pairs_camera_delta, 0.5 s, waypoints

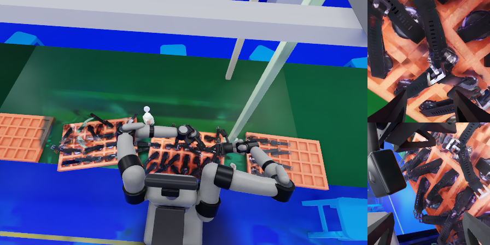R 163 161 1183, -87 15 48, 48 1 88, 66. L 42 120 1273, -3 48 88, -76 56 -33, 45. Camera 1303, 2 -46 -89

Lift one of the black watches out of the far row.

R: position x=+9 y=+8 z=-13 rotation rx=-10.5 ry=-7.1 rz=+25.7 grip=+1 | L: position x=+65 y=-3 z=+21 rotation rx=+0.7 ry=+4.4 rz=+7.2 grip=+1
